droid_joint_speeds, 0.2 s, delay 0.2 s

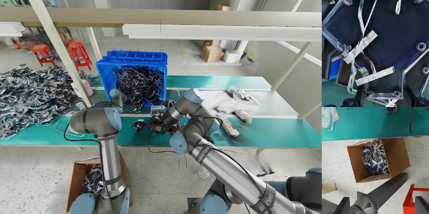R joints -46 -69 -113 -64 115 49, 322 -21 372, 0 55 -84, 1 -84 -55, 87. L joints -79 -134 -80 -34 67 25, 836 221 60, 43 -34 -84, -36 -91 18, 55. Camera -78 -48 967, 70 0 -71, 1 -100 1

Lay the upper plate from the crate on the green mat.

[0.00, 0.00, 0.00, 0.00, 0.00, 0.00, 0.00, 0.02, 0.09, -0.05, -0.05, -0.01, 0.03, 0.83]
